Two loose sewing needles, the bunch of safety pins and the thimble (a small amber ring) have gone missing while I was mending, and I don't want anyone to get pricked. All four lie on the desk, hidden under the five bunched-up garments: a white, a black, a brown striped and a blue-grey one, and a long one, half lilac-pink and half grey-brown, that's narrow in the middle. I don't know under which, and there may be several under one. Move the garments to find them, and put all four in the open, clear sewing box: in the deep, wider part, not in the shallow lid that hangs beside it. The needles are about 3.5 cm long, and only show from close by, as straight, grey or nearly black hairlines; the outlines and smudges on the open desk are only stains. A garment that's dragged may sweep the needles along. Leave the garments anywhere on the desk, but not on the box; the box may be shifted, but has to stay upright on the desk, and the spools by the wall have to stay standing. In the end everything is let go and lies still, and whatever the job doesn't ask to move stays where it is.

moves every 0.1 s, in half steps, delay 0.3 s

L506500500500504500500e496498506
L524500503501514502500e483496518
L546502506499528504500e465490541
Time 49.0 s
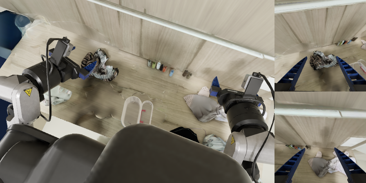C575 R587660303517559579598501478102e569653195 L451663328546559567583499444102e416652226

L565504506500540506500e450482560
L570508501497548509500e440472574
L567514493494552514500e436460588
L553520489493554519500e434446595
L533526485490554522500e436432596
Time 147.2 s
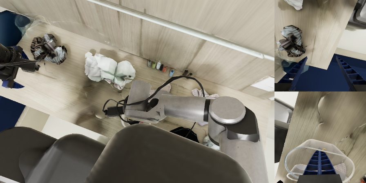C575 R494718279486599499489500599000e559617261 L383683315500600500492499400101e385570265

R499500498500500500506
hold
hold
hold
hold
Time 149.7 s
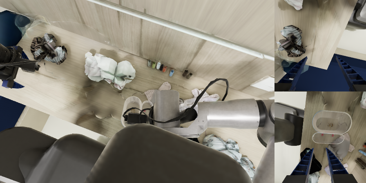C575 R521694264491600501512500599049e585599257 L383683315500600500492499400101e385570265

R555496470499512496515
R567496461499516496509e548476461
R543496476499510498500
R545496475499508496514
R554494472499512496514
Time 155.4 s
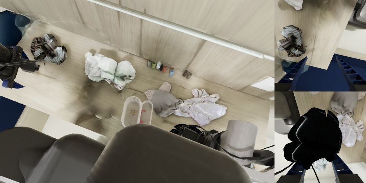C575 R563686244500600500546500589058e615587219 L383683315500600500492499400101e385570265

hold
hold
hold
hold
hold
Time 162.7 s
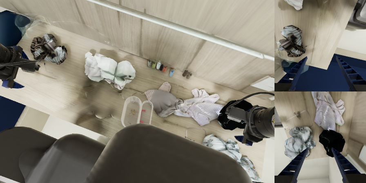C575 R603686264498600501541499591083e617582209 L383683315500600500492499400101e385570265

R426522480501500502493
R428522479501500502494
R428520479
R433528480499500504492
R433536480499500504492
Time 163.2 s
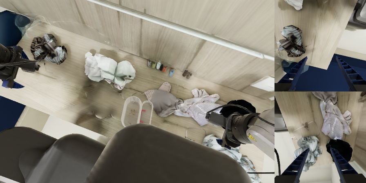C575 R586691259497600503543499590073e617586211 L383683315500600500492499400101e385570265

R437538480499500503495
R444544482499500503492
R456548487499500503493
R467546488
R472536492501502502500e490544501
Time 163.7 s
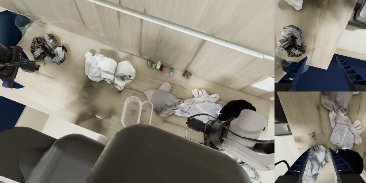C575 R569700255495600503544499590061e615596216 L383683315500600500492499400101e385570265

R483522493e494530496
R488520495501502502495
R492520501500500500495
R491520499
R494516500
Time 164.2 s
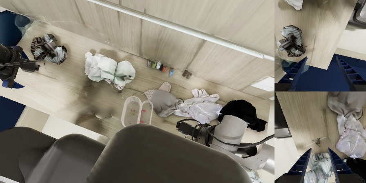C575 R564708253494600504545499589056e613605218 L383683315500600500492499400101e385570265

R496516499
R494514500
R494512500
R494512500
R496510499501502502500
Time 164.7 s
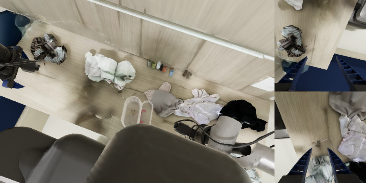C575 R562712252494600503545500589053e612608219 L383683315500600500492499400101e385570265

R498506501
hold
hold
hold
hold
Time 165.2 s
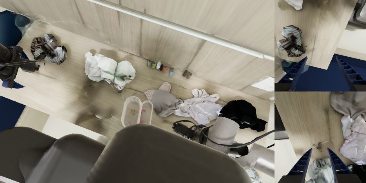C575 R561714252493600503546500589053e611610219 L383683315500600500492499400101e385570265

R499514498499500498500
R499524496499502496500
R495524491497502497500
R496520493497502497500
R496512495
R497510497
R497510499
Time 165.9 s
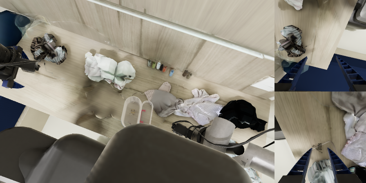C575 R562718251496600502547500588053e610612219 L383683315500600500492499400101e385570265

R497514499
R497512499
R497510497
R496510499
R496508499
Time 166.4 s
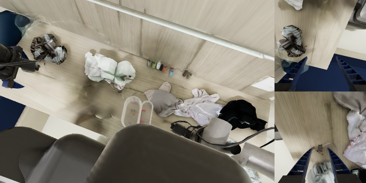C575 R562721251496600502548500588053e609614220 L383683315500600500492499400101e385570265

hold
hold
hold
R497500499500498500460
R497500499500498500460
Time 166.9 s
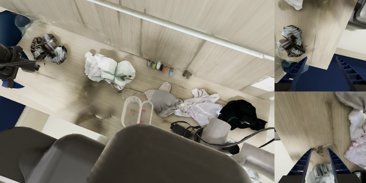C575 R561722251496600502548500588053e608615220 L383683315500600500492499400101e385570265

R499500498500500500460
R500496500500500500477
R503498501499502498484
R503496501499502498484
R501496504500500500484
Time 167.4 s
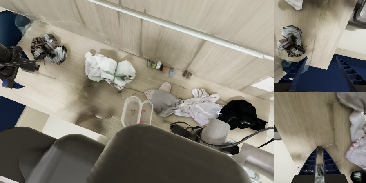C575 R561722250496600502547500588016e608615220 L383683315500600500492499400101e385570265

R501482504
R501466504
R501460504
R501462504
R503476501
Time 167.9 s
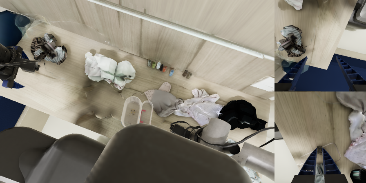C575 R561718250496600501547501588016e609614220 L383683315500600500492499400101e385570265

R503490501
hold
hold
hold
R474486510500496500490
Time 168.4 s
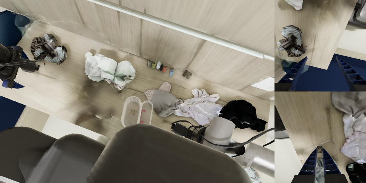C575 R561714251496600502547500588016e610611220 L383683315500600500492499400101e385570265

R448476521501492502490
R446478522503492503490
R452478520503492503490
R442474521501490504490
R431468526501488504490
R454478519501492502490e479490547
R454478519503492503490e478484549
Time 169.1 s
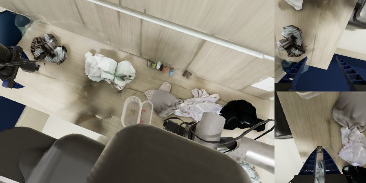C575 R550708255495600502541501591016e606612228 L383683315500600500492499400101e385570265

R447474519503490501490
R434468523501488504490
R455480517501492504490
R456480520503492501490e469476548
R446478522501490502490e458468560
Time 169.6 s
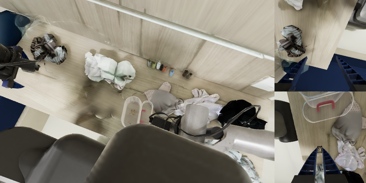C575 R536701259492600502534501594016e599611240 L383683315500600500492499400101e385570265

R434470530503488503490
R460482519503494501490
R454486519501492502490
R444486522501490502490e448474546
R428482530503488503490e437468552
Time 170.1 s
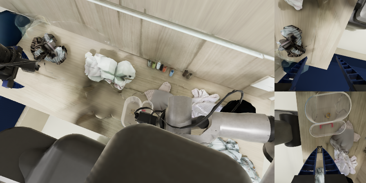C575 R525696264490599502528500596016e591607251 L383683315500600500492499400101e385570265

R458490520502492499490
R456494519501492502490
R446496522501492502490
R440496523503492501490e444484529
R451498518501492502490e453480524
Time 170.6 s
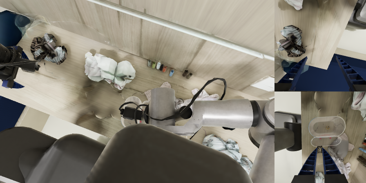C575 R512693268488599502521501598016e580604259 L383683315500600500492499400101e385570265

R475500512
R480500509
R479502507500496500490
R477500507
R481500506501498502490e480486509
